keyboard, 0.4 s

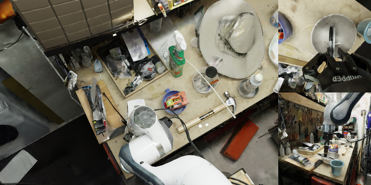R -20 1212 219, -10 99 7, -59 -1 -80, 36. Camera 1273, 0 95 30, 100 0 0

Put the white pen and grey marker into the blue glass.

> f1
